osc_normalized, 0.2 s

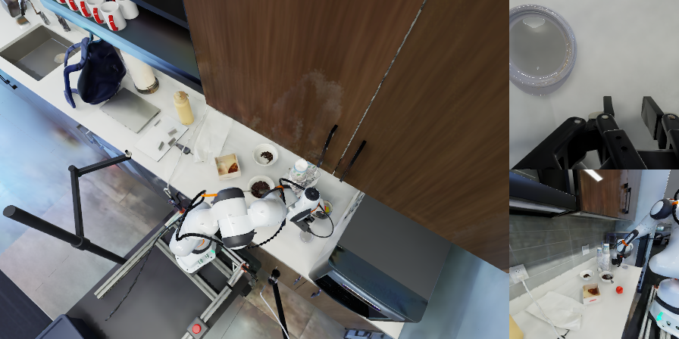R 470 -271 47, -1 1 -100, -5 100 1, 28. Camera -59 -449 1602, 32 32 -89, 71 -70 0

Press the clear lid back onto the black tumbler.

[-0.117, -0.149, 0.005, -0.005, -0.008, -0.096, 0.33]
